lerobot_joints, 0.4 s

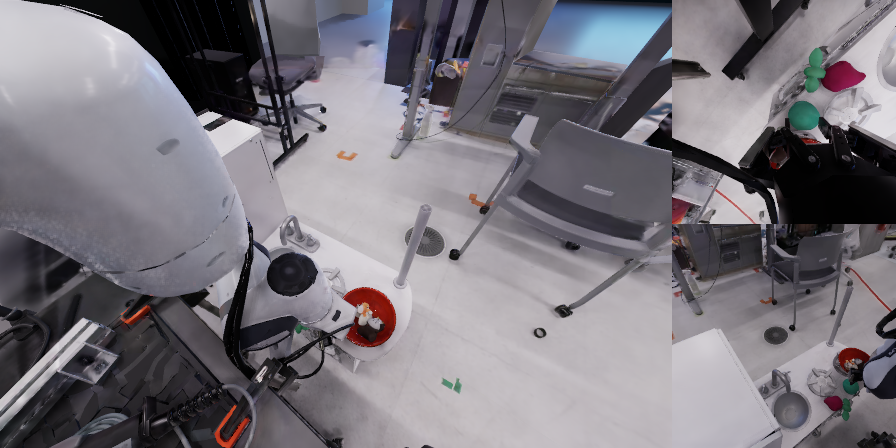R joints -10 71 4 -110 21 188 8, 505 -75 83, 10 1 -100, 61 79 7, 54. Camera 393 -235 719, 48 41 -77, 61 -79 -5
{"j1.pos": -9.6, "j2.pos": 70.9, "j3.pos": 3.9, "j4.pos": -109.7, "j5.pos": 21.4, "j6.pos": 187.6, "j7.pos": 7.6, "grip.pos": 62}

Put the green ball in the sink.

{"j1.pos": -9.7, "j2.pos": 70.6, "j3.pos": 4.1, "j4.pos": -109.3, "j5.pos": 21.4, "j6.pos": 187.3, "j7.pos": 6.9, "grip.pos": 62}
